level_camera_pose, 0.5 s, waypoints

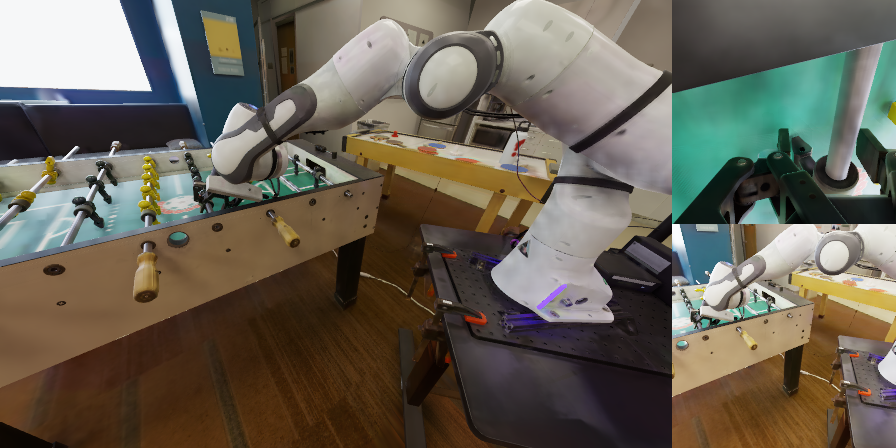R -371 350 581, -52 85 4, -75 -44 -50, 53. Camera 415, 3 55 84, 100 -5 0
R407588395448585504425456450053

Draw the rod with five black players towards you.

R406589394448585503426457448000
